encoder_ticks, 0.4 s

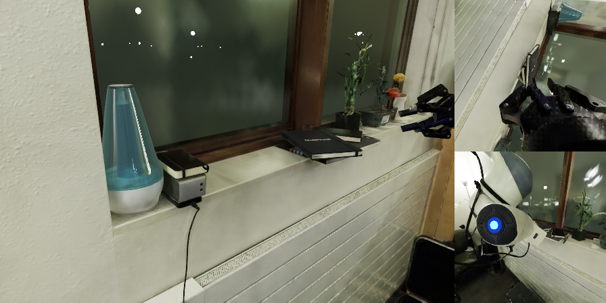R joints -23 -1 -7 -136 98 124 -55, 587 -138 116, 82 48 -32, 14 37 92, 37. Camera 317 683 278, 72 -62 -31, -65 -76 0
1791,2034,1967,499,3162,3456,1424,37

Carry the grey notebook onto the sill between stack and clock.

1743,2182,1929,609,3219,3350,1453,37
